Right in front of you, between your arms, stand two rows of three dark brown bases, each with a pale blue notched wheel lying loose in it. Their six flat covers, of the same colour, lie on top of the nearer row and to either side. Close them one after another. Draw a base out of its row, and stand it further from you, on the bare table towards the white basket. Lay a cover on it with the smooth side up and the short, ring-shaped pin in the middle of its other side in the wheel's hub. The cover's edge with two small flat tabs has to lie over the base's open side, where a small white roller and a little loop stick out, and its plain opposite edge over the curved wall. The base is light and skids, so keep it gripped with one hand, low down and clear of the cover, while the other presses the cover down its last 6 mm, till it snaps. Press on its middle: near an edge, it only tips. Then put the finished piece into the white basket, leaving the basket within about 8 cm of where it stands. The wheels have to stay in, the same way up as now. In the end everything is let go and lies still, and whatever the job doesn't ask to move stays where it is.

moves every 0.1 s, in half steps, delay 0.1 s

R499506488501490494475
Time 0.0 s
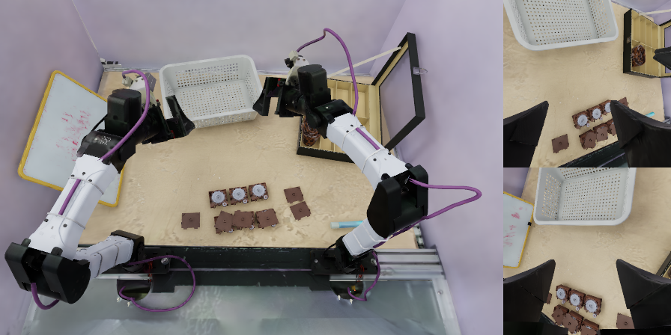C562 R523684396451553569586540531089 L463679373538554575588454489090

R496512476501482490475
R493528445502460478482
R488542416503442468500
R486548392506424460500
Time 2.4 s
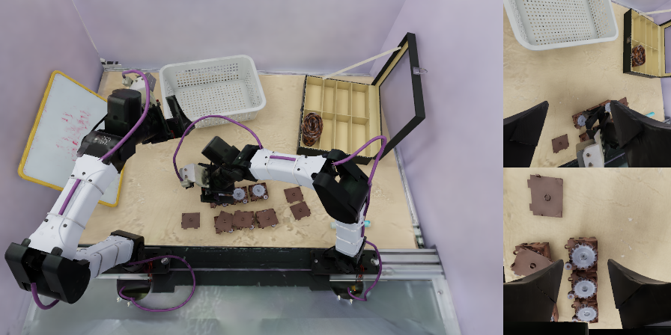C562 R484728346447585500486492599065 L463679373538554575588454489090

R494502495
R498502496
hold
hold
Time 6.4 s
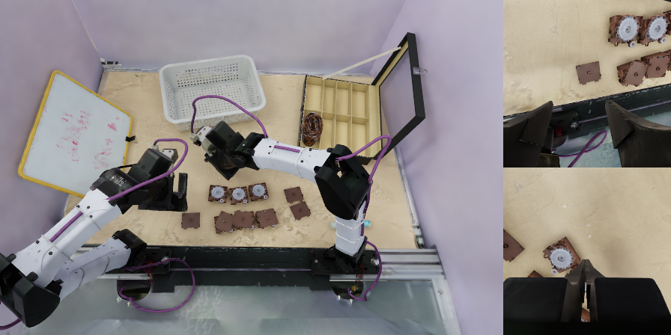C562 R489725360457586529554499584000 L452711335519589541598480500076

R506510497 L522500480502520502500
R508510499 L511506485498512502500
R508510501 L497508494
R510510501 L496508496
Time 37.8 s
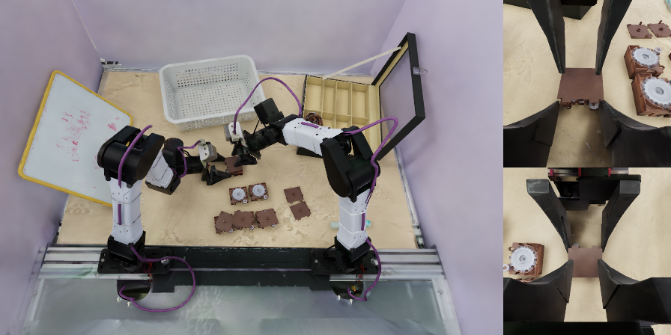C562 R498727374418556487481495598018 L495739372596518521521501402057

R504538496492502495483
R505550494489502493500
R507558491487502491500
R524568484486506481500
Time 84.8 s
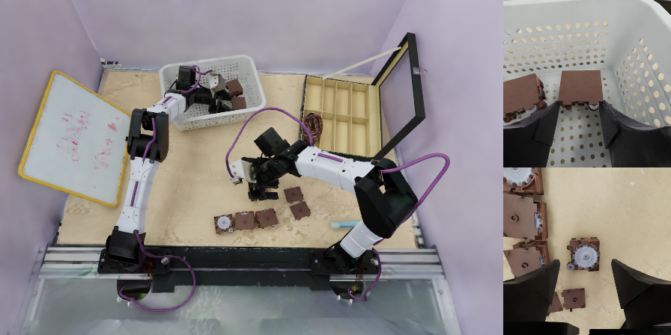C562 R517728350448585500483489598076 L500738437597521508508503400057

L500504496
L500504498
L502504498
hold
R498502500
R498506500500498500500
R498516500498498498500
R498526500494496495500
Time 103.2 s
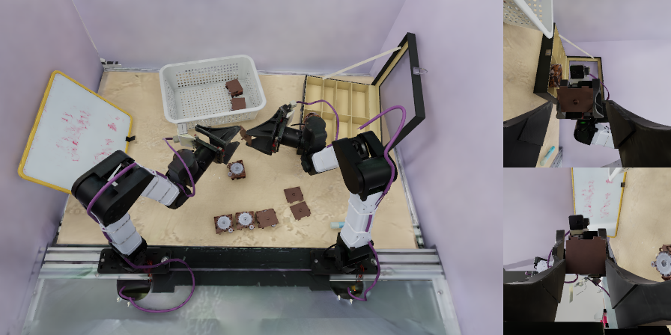C562 R511702381405504532506600503056 L501697379554499584504400496080

R521514492567470450490 L477552470536536566507
R516520481574466445490 L485562466541544576500
R518530478574464443490 L490572463542550582500
R521542474572464441490 L490582461542552586500
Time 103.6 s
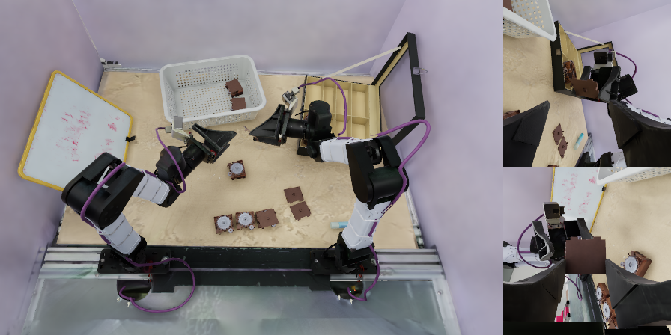C562 R514702382405516527525591534056 L497700378563499577526406477086

R521550470570458444490 L490584463544552585500
R519548470569454448490 L491582465548554581500
R519542472570446457490 L489578467556556570500
R521536474570438465490 L487578469560558562500
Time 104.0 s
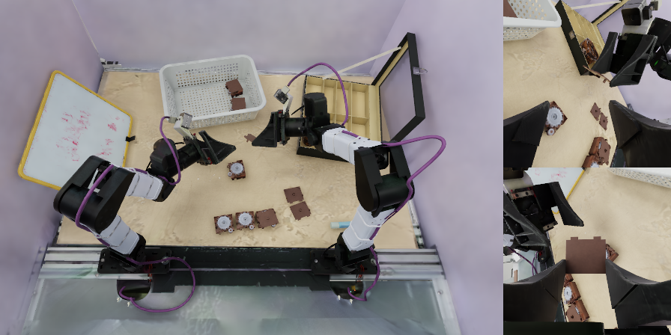C562 R516707380408533518537564567056 L495708375577509563549428450086

R521532474569432471490 L483578468565562553500
R521534474565428472490 L485580468568564547500
R517544468559426474490 L485576468570566541500
R518548462557426473490 L487570469573568535500
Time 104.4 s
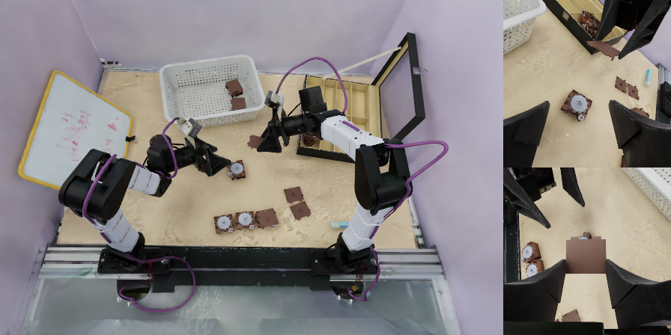C562 R519711379411546505517524595056 L491719372589514542544464418086

R518552464548436479490 L493566471566562528500
R515554467540444482490 L497570472554554525500
R512550477523462488490 L503580472534538519500
R508544485513474493490 L504586474519526514500
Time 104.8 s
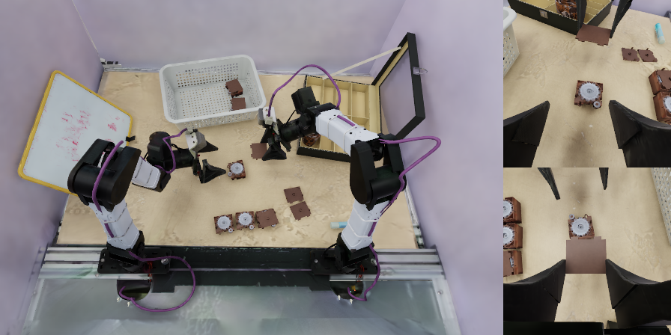C562 R521718376418556493491500600056 L490725371596515524524498403086

R503528490502486498490 L504578478505516509500
R501516490496492500490 L506560482502512504500
R499512488492496501490 L505532486502508500500
R499512486488498501490 L505518488502508500500
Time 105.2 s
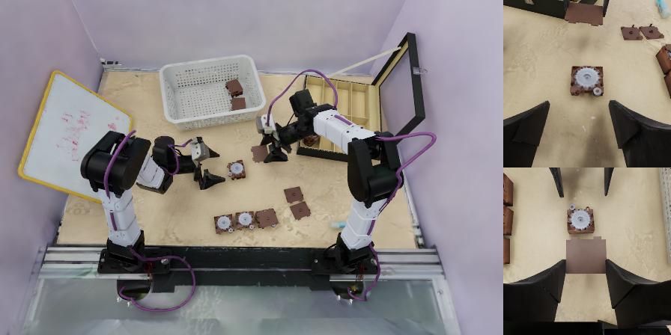C562 R522720377419558492486493599056 L490734370596518521521501402086

R499512486488498501490 L503514486500506500500
R499512486486498501490 L502516484496506502500
R499510486488498501490 L502518484494506501500
R497502490490498501490 L502520482494506501500
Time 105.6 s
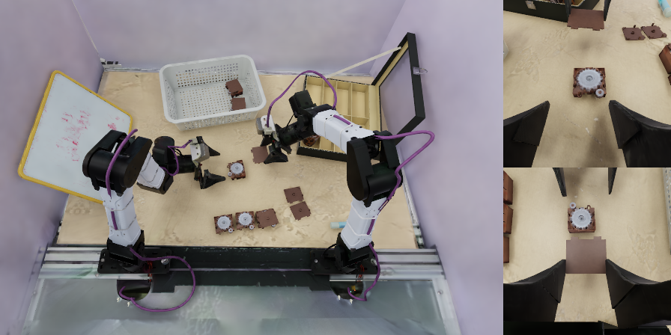C562 R522722376420559490485497599056 L490733371596516521520504402086

R496492496 L502520484492506501500
R494486501 L499518486494504501500
R494488503 L501510490
R494492501 L501506494
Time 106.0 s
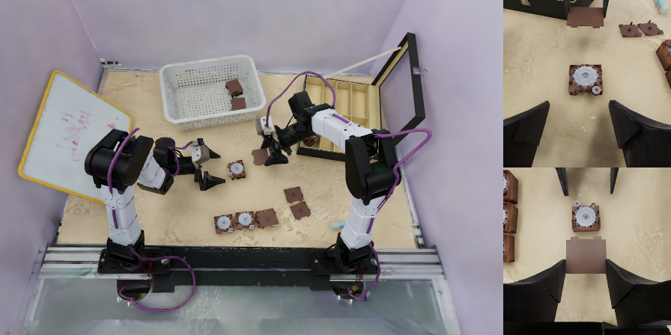C562 R522722375420559489485499599056 L490735369597517518518502402086

R496496500 L501504494
L501504494
L500504496
L498504496
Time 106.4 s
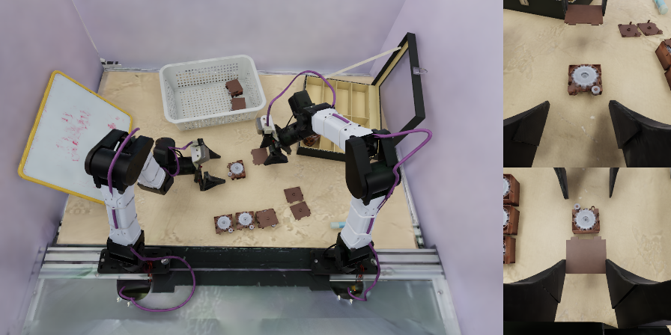C562 R521721375419558488485499599056 L490736369597517518518502402086

L498504496
hold
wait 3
R490502499502500502490 L502504498
R478504498 L506504499
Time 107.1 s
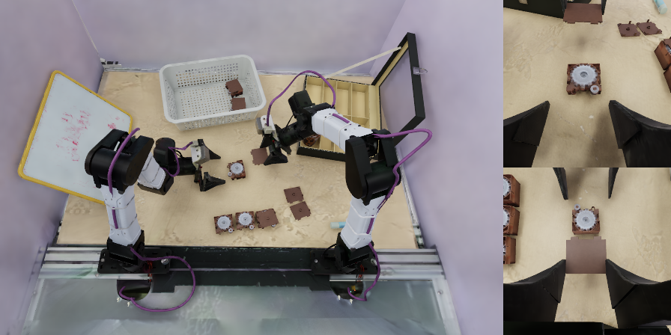C562 R521721375419558488484499599056 L490736369597517518518501402086

R452506493503498506490 L514508501
R431510491505498509490 L522510504500496500500
R417518488505498511490 L525508508
R410520491505500513490 L527504517502492498500
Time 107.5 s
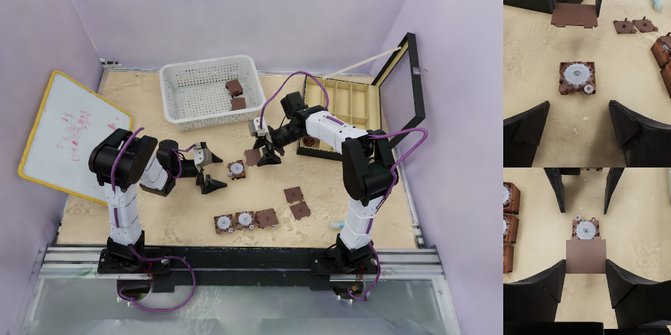C562 R512721373418556486480495598056 L493739366597519515515499401086

R428524499501502510490 L526496525504490498500
R445528505499504508490 L525492531506490499500
R471530507496506504490 L521492532504490498500
R489532505494508501490 L517492532504490498500
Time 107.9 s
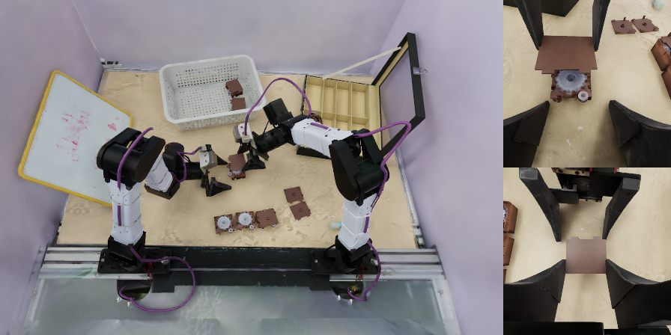C562 R502725372416553485479495598056 L497740366597519515515500401086

R498528502494506499490 L509492529502490498500
R500524500496504500490 L505492527502490498500
R500516500 L505492527502492498500
R500510500 L503492526502492498500
